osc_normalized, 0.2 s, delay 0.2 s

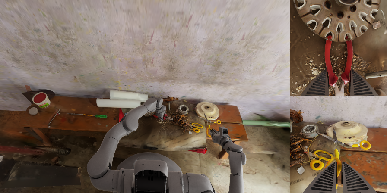R 455 -488 107, 72 8 -69, 9 -100 -2, 11. L 613 -113 26, 16 -25 -96, 91 -35 24, 54. Camera -117 15 1377, 57 3 -82, 4 -100 0

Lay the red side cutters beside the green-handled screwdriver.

[0.075, -0.288, -0.014, 0.006, 0.010, -0.092, 1.00, 0.001, -0.002, 0.001, 0.000, 0.000, 0.000, 0.77]
